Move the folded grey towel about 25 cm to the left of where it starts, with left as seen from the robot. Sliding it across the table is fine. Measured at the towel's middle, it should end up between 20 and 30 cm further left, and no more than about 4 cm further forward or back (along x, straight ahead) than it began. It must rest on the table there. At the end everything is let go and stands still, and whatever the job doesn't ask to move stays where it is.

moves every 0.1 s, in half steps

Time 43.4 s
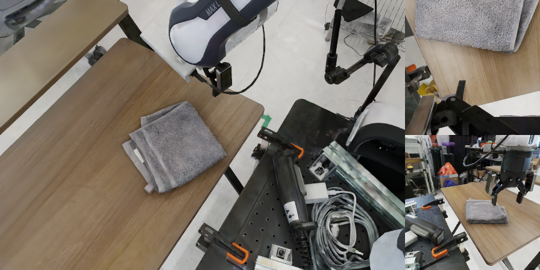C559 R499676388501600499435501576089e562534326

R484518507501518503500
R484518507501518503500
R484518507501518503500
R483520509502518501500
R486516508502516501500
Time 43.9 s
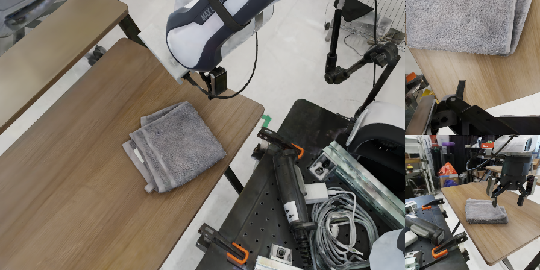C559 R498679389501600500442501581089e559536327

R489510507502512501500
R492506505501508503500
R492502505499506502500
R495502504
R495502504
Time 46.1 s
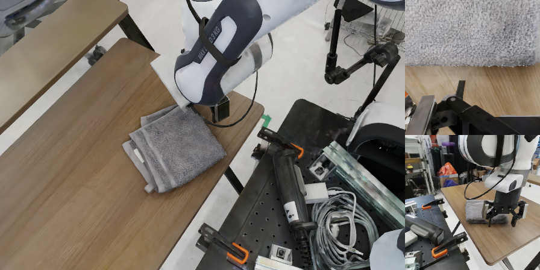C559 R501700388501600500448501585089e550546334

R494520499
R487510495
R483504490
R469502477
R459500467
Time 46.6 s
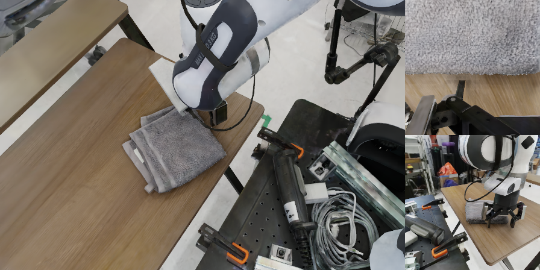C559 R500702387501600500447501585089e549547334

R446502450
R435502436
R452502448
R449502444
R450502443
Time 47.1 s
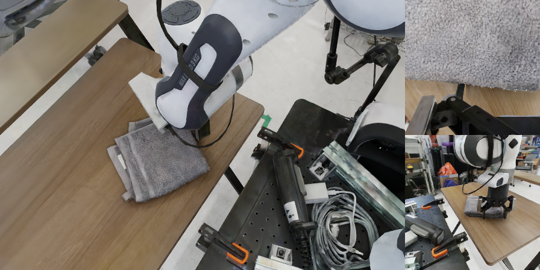C559 R490702376500600500447500585089e544547329

R450500443
R446500433
R446500426
R449502428
R451502427
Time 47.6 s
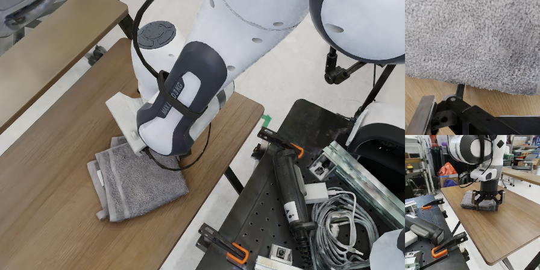C559 R480701363500600500447500585089e540548323

R453502426
R458502429
R460502425
R460500423
R462500426
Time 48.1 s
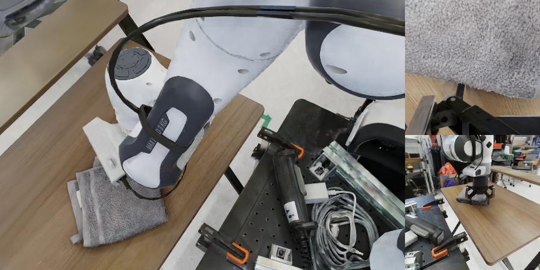C559 R471702348499600500447500585089e537548316

R464500423
R468500421
R478500438
R482500448
R486500457
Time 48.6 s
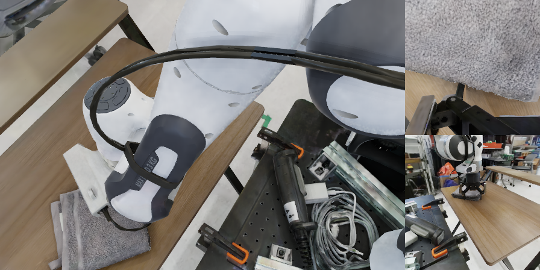C559 R465702335499600500447499585089e534548309

R491500469
R495500476
R502494489
R506488501
R513466510
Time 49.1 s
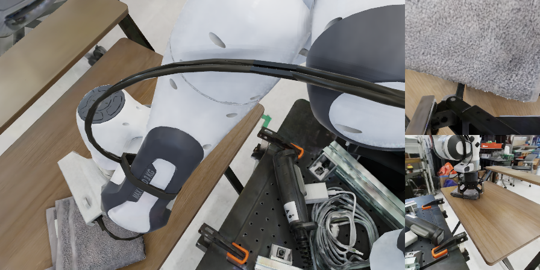C559 R463702332499600501447499585089e534548307

R517446515
R519412511
R521386508
R523380500
R528384496
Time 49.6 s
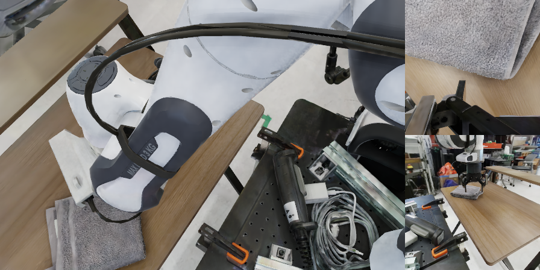C559 R462688335498600500449499586089e540542307

R531420491
R533452492500496496500
R532478493500496496500
R531490495500496496500
R527494497500496496500
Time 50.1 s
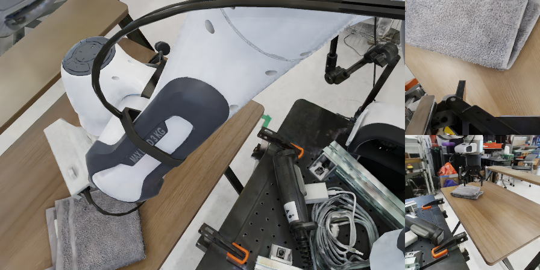C559 R463681335499600500449500586089e545537305

R524492498500496496500
R520488498
R513488498
R507490500
R504494500
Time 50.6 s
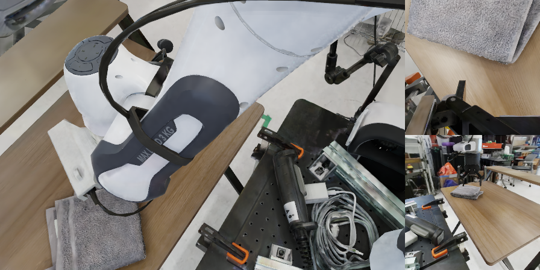C559 R466680334500600500448500585089e547536305

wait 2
R496504502
R496504502
R496504502
R496504502
R496504502
R496504502
R496504502
R496504500
R496504500
R496504500
R496504500
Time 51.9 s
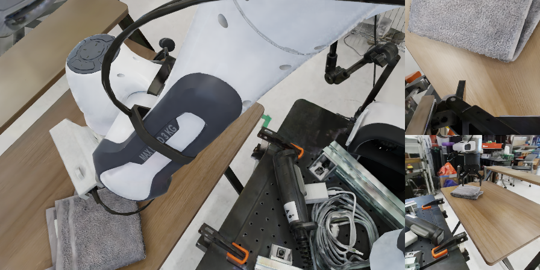C559 R467680334501600500448500585089e547536305

R496502500
R494500499
R496500500
hold
hold
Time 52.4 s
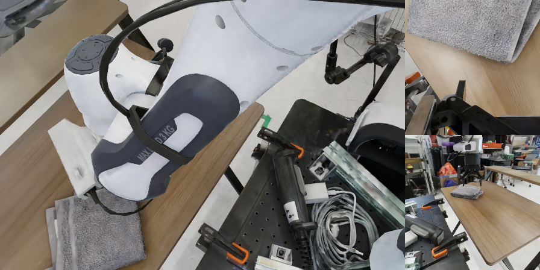C559 R466680335500600500448500585089e547536305

hold
hold
hold
hold
hold
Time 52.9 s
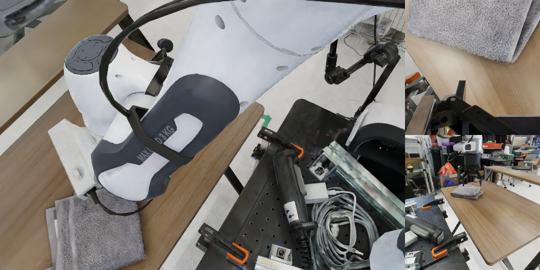C559 R466680334500600500448500585089e547536305

done
